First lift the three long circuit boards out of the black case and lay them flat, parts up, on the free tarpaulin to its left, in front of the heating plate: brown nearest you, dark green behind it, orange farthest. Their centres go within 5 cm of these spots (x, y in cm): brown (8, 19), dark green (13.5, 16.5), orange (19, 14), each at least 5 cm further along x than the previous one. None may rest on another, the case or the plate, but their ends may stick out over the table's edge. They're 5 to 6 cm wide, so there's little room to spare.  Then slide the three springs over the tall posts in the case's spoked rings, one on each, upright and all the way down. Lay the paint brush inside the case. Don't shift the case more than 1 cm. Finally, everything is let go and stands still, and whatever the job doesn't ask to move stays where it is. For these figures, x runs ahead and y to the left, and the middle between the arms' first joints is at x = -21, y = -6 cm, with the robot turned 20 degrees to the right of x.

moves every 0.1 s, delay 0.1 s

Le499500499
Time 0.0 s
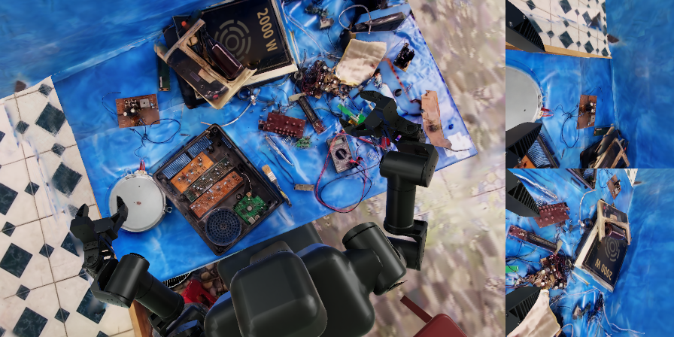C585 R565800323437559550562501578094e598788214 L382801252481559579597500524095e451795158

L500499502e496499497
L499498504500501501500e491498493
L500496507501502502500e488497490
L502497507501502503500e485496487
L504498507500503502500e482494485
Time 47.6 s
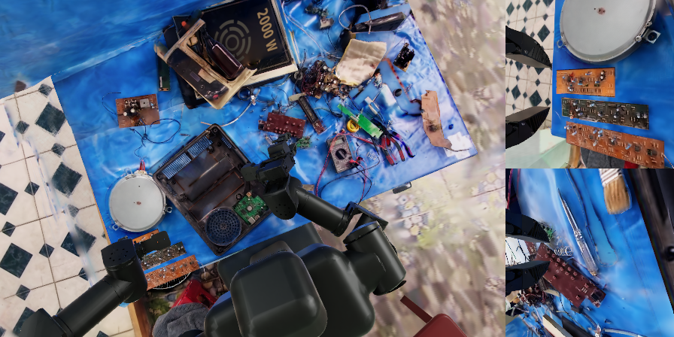C585 R527838301530581551455465582028e577794223 L397824206475596489539499408059e391706162

R499502500
R498504500
R498505500500501501500
R498503500
R498503501500501500494
R498504501500501500494
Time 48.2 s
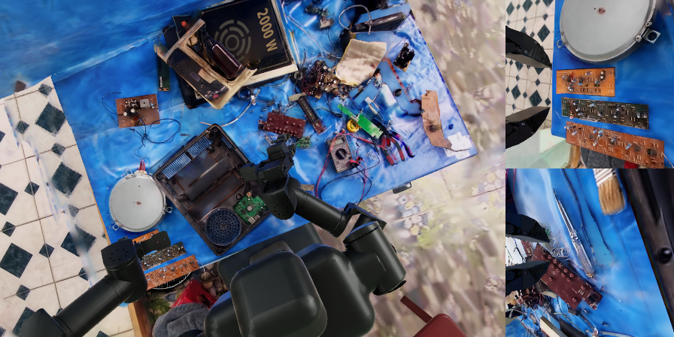C585 R526840301530581550456466583027e576794223 L397824206475596489539499408059e391706162

R498504501500501500495
R499502501
R499502501
R499504502
R499505502
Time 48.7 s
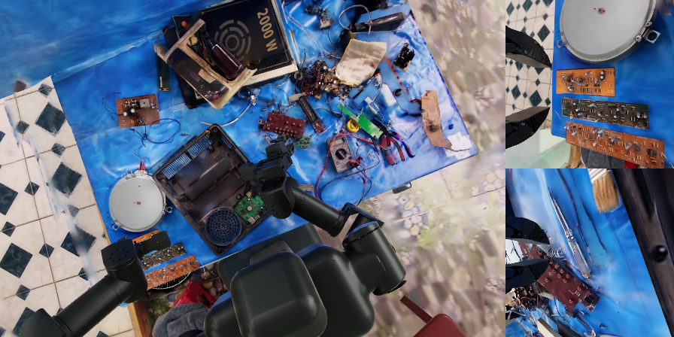C585 R526842301531581549456466583022e575795223 L397824206475596489539499408059e391706162

R499503501
R499503501
R499504501
R499505502
R499504501
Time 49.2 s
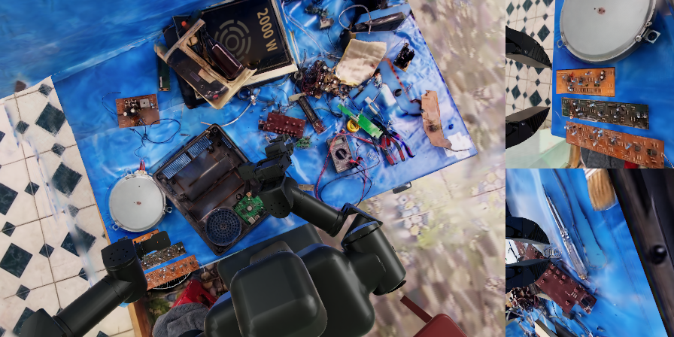C585 R525844302531581549456466583022e574795223 L397824206475596489539499408059e391706162

R499503501
R499504502
R499504502
R500502501e502499506
R500502501e502499507
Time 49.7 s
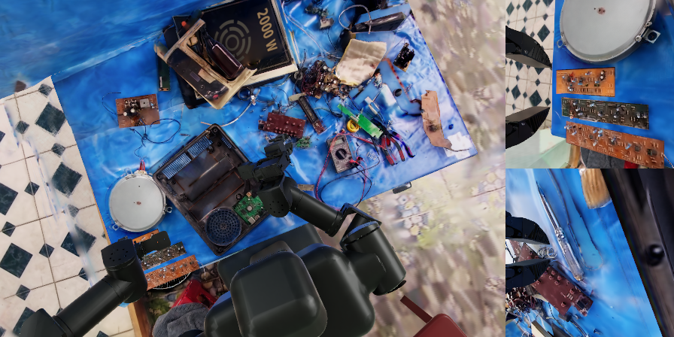C585 R525846302531581549456466583022e573795223 L397824206475596489539499408059e391706162

R500501501500501500489
R500500500500501501489
R500499500500500501492
R500499500500500500495
R501500500500500500495
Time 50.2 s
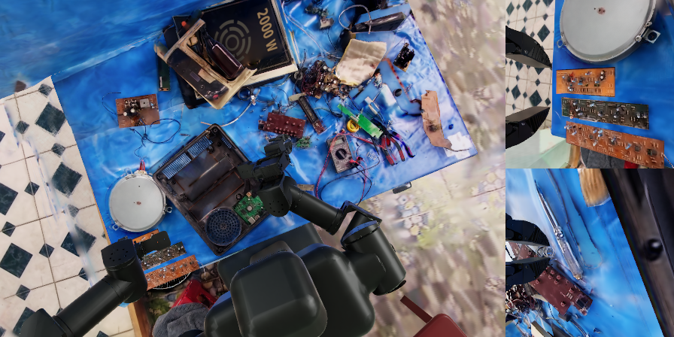C585 R525846303531581549457466584016e574795224 L397824206475596489539499408059e391706162

R500500500500500500495
R500500500500500500505
hold
R502490497
R503479493
R496474495504501507500
R489475498507501515500
R487480498507501518500
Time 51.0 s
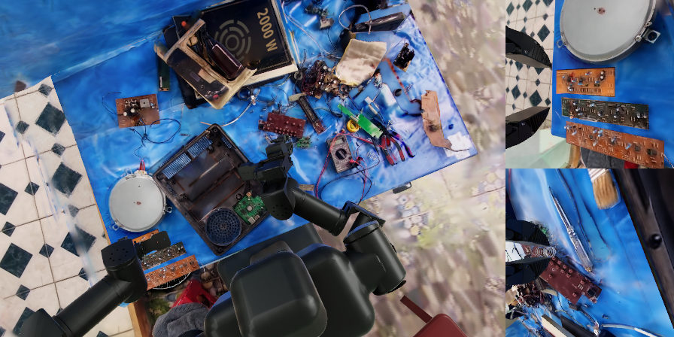C585 R523837301523582553462458582016e577794223 L397824206475596489539499408059e391706162

R488484498505502517500
R487486498503502518500
R486486499503502519500
R486487498503502519500
R485489498503502519500
